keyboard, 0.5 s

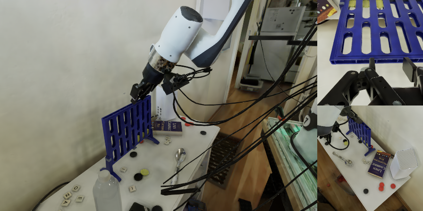R -77 241 587, -47 83 30, -54 0 -84, 49. Camera 503, 1 42 91, 100 -1 0

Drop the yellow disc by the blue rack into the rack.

> d17 r6 s18 k3 e8 l3
